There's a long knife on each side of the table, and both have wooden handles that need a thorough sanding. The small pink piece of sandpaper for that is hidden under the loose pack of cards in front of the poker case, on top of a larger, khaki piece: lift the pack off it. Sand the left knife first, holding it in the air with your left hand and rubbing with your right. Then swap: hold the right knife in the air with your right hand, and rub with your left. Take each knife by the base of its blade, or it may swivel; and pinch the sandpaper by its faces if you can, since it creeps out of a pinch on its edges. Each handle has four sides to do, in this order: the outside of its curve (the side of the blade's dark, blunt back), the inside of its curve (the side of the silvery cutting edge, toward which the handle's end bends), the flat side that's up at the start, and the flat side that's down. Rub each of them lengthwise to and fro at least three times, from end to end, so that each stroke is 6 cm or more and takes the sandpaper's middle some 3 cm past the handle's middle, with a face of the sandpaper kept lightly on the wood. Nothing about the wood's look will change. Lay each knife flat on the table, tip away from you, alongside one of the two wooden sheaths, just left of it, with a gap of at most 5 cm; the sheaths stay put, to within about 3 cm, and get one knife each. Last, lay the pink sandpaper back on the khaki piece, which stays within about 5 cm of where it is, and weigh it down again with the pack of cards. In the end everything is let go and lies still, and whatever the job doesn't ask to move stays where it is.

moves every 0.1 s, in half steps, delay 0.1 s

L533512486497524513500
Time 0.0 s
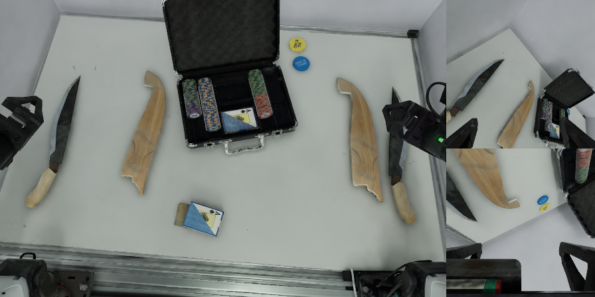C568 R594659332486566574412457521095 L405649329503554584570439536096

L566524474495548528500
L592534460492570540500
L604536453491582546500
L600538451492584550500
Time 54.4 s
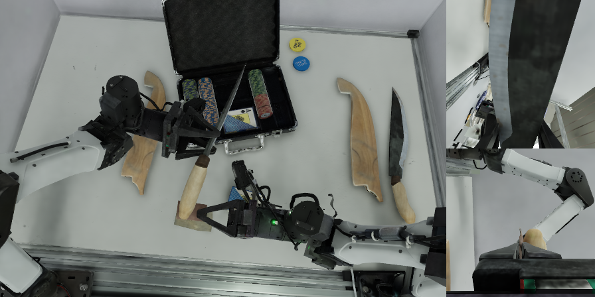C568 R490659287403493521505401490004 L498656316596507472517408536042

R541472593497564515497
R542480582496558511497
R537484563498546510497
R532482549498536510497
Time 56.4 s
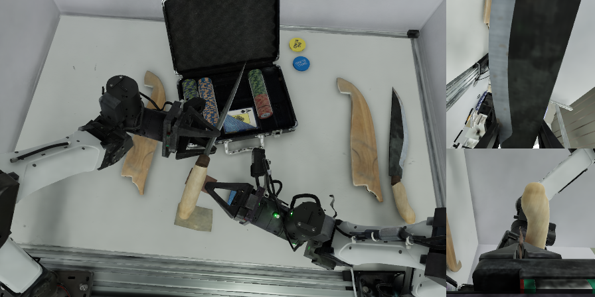C568 R494658298412490547505401490004 L498656317596507473516408535042

R501480489504492507497
R471486433508452504497
R462486404510432502497
R465488392511426501497
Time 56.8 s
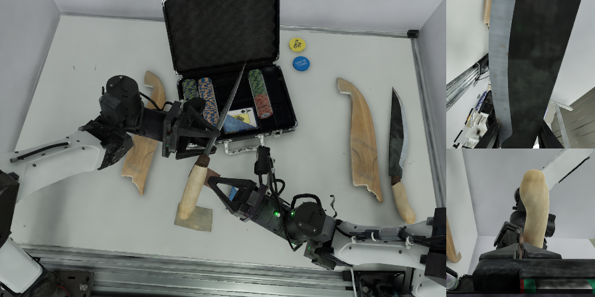C568 R493657295409490540506401489004 L498656317596507473516408535042

R475496401510434500497
R483502410506440498497
R490496422506450501497
R494488433507456505497 L499502506
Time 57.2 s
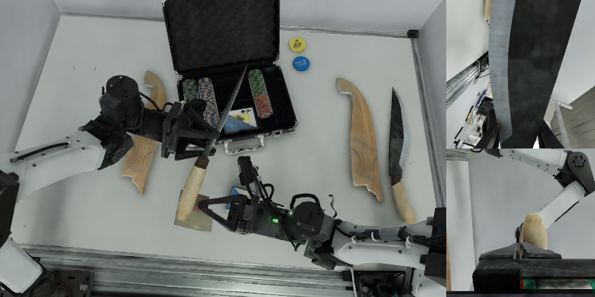C568 R489659284402492516506401489004 L497655316595506471517408536042

R507476502503500510497 L499502506
R519468564500542516497 L500502503
R529466595497562518497
R538462609495572519497
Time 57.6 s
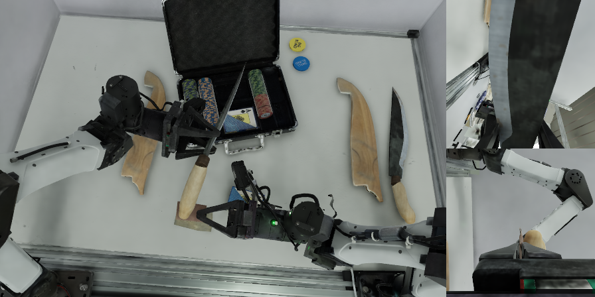C568 R490659286402493520505401490004 L498655317596507473517408536042

R543466599497566518497
R543478586496560514497
R539480566496546511497
R535480552497538513497
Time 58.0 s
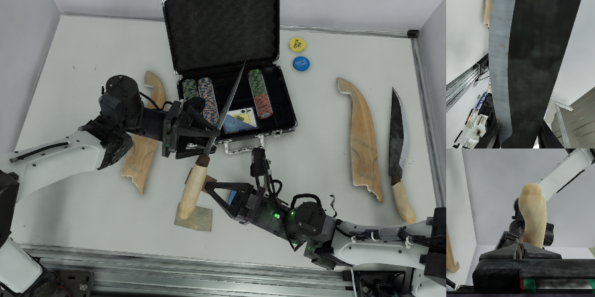C568 R494657298412490547506401489004 L498655317596507473516408535042

R502480490504492507497
R472482432509452505497
R464484403511432504497
R466482390513426503497
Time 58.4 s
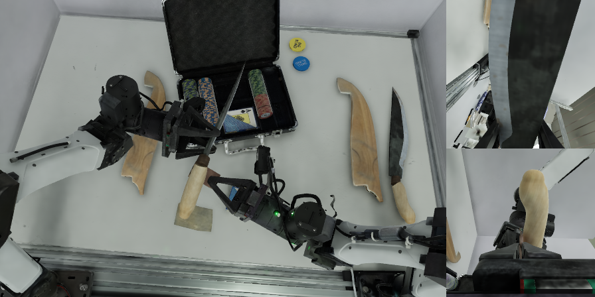C568 R493657295409490541506401489004 L498656317596507473516408536042

R476488398510432502497
R483496410507440499497
R490490422508448504497
R494482430508456506497 L501500504
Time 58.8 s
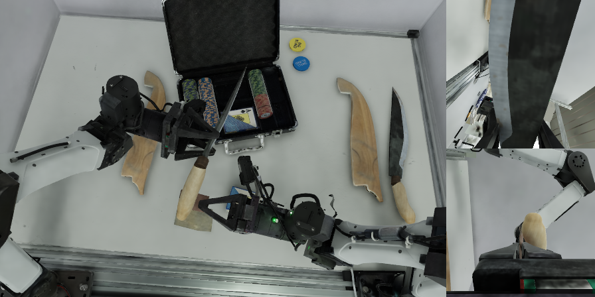C568 R489659284402492516506401489004 L497656316595507470518409537042

R509470505503504513497 L501500504
R524460576500550518497 L501500504
R538460612495574519497
R552462628494586521497
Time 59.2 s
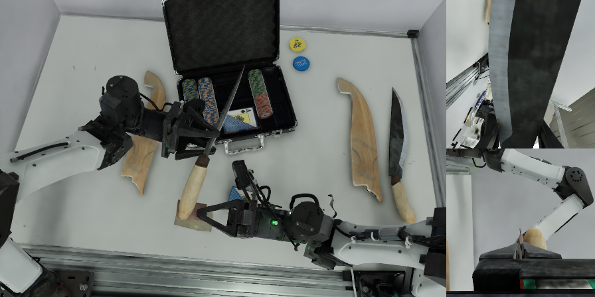C568 R490659287403492523505401489004 L498656317596507473517409537042

R555466610495576519497
R552474592494564515497
R529502551494536502497
R509526521494512489497
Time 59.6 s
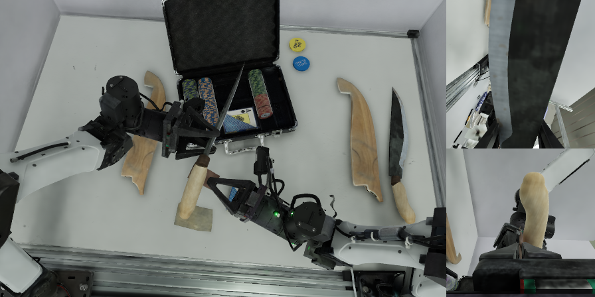C568 R495657300415490552505401489004 L498656317596507473517408536042

R500526503494500489497
R498522501495498491497
R500512500496498495497
R500506500
